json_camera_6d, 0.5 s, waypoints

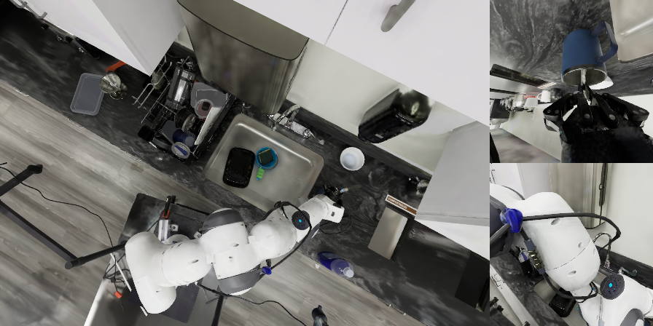R 428 133 1079, 68 -20 71, -41 -90 13, 14. Camera 1346, 0 -16 -99
{"arm": {"position": [0.428, 0.133, 1.079], "rotation": [-0.610, 0.379, 0.696, -0.408, -0.903, 0.134], "gripper": 0.014}}

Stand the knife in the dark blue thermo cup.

{"arm": {"position": [0.433, 0.132, 1.081], "rotation": [-0.599, 0.388, 0.700, -0.411, -0.900, 0.147], "gripper": 0.000}}
